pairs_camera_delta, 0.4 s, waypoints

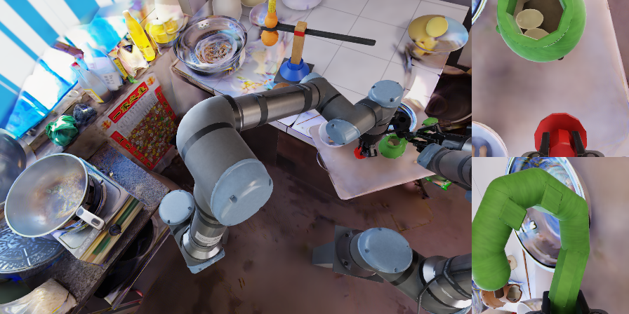R 644 -74 885, -43 -29 86, 27 86 42, 24. L 458 -26 865, 26 44 86, 3 89 -46, 22. Camera 973, -11 -41 -91

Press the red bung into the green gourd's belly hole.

R: position x=+0 y=+0 z=+0 grip=-24 | L: position x=+55 y=-56 z=-77 rotation rx=-4.9 ry=+0.4 rz=-12.3 grip=-22
